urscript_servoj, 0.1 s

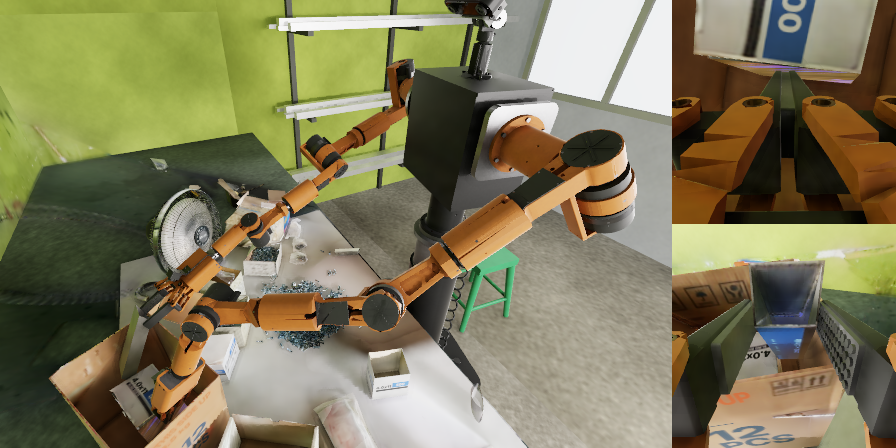R joints 165 -115 -124 6 109 10 -80, 804 119 266, 78 51 -35, 53 -85 -6, 40. L joints -142 -91 134 -32 -29 53 19, 776 278 122, 41 -10 -91, -66 -72 -22, 0. Torso joints 102. Base. Camera 505 711 868, -20 -80 -56, -97 24 0
servoj([2.8793, -2.0084, -2.1584, 0.1099, 1.8962, 0.1715, -1.4028]) # right
rq_move(114) # right
servoj([-2.4761, -1.5932, 2.3471, -0.5641, -0.4999, 0.9234, 0.3303]) # left
rq_move(255) # left
set_torso([0.102])
set_base([0.000, 0.000, 0.0000])

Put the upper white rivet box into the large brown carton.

servoj([2.8792, -2.0117, -2.1563, 0.1149, 1.9200, 0.1776, -1.4027]) # right
rq_move(158) # right
servoj([-2.4803, -1.5994, 2.3449, -0.5516, -0.5018, 0.9135, 0.3342]) # left
rq_move(253) # left
set_torso([0.098])
set_base([0.000, 0.000, -0.0004])
